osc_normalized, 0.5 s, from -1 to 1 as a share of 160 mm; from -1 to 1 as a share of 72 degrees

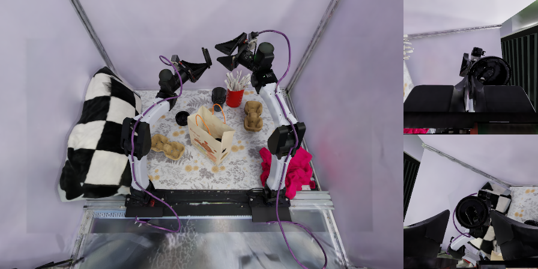R 512 -58 472, 62 78 13, 38 -14 -92, 84. L 508 8 410, 60 -75 29, -18 22 96, 8. Camera -184 4 957, 51 2 -86, 1 -100 -2

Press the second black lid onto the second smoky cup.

[-0.022, 0.118, -0.031, 0.003, 0.002, 0.007, -1.00, -0.002, -0.004, -0.002, -0.001, 0.002, -0.002, 1.00]
